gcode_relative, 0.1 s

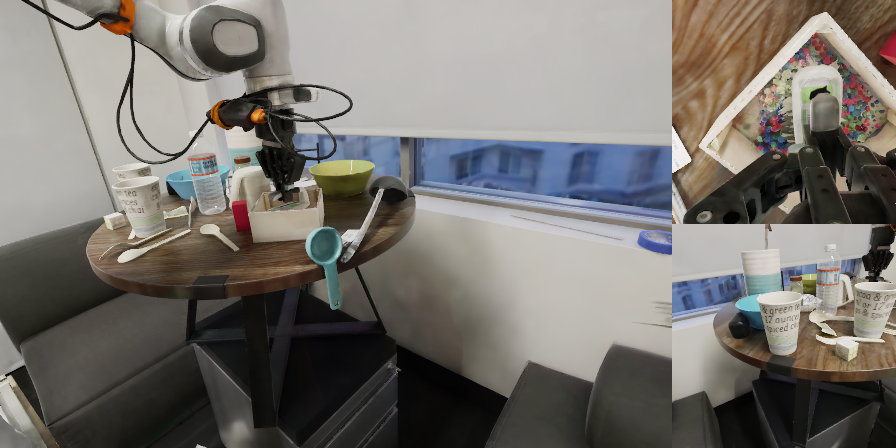R 537 -129 73, 0 1 -100, 16 99 1, 16. Camera 82 -606 271, 73 57 -38, 59 -81 -7

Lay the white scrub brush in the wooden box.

G91 G1 X0.0 Y0.0 Z0.0 A0.0 B0.0 C0.0 S4.2
